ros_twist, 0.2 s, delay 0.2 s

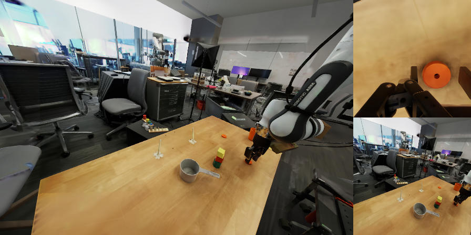R 434 -78 27, -1 0 -100, 34 94 0, 56. Camera 385 557 452, 66 -61 -44, -63 -77 12

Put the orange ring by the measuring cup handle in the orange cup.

twist: {linear: {x: 0.001, y: 0.000, z: 0.002}, angular: {x: 0.00, y: 0.00, z: 0.00}}
gripper: {position: 0.056}
